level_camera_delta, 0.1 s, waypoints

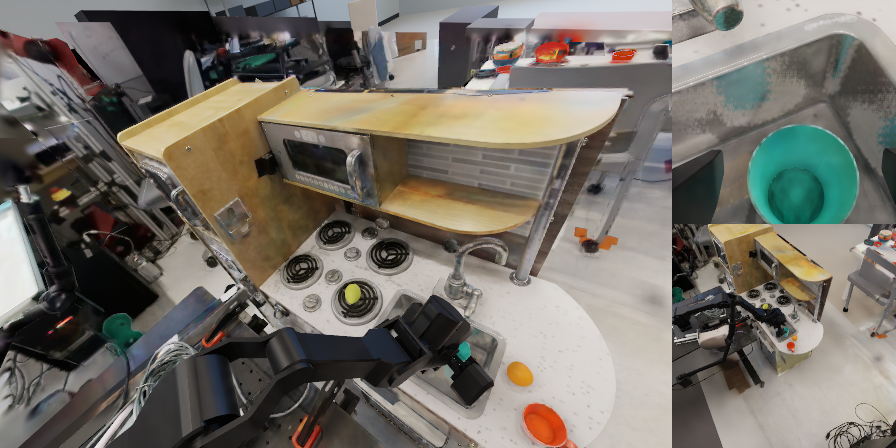R 120 609 239, 59 74 31, 47 0 -88, 64. Camera 625, -15 66 73, 98 22 0

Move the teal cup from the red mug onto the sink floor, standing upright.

R495485500500500500501
